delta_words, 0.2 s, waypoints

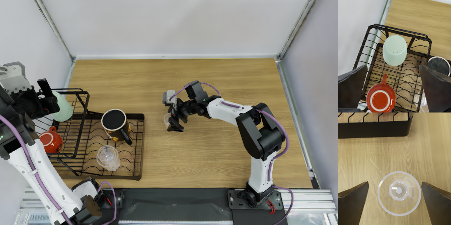R -19 893 490, -84 54 1, 3 2 100, 87. L -412 591 394, -22 47 85, 97 -1 26, 87. Camera 969, -2 86 51, 100 2 0

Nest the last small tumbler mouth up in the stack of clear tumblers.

R right 1 down 3 away 5 tipaway 1 cw 1 close 1 L right 0 tipaway 0 open 1
